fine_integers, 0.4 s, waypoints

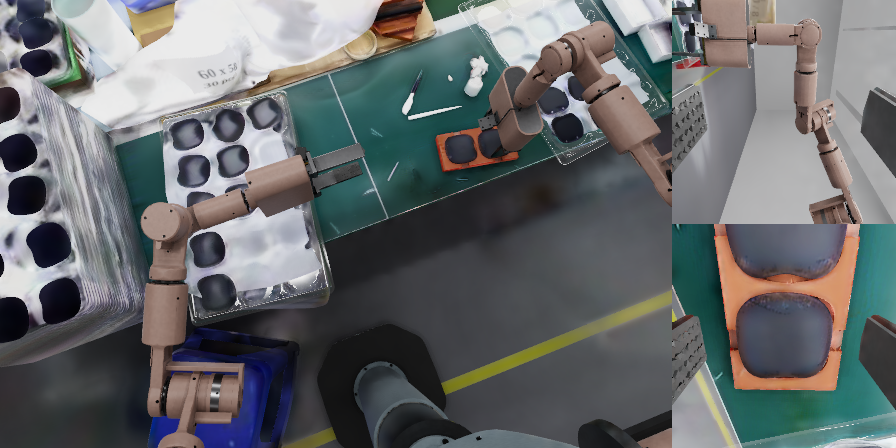R 572 -431 73, -1 0 -100, 99 -17 -1, 81. L 543 -56 335, 0 -100 1, 0 1 100, 82. Camera 294 69 1099, 20 -7 -98, -35 -94 0
57244,-43143,7274,-23990,-20227,76,8133,54266,-5625,33456,15583,25,-28,8155

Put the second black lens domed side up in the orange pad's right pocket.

57941,-39960,11049,-24001,-20277,4,8197,54437,-5608,33257,15587,-29,-26,8200
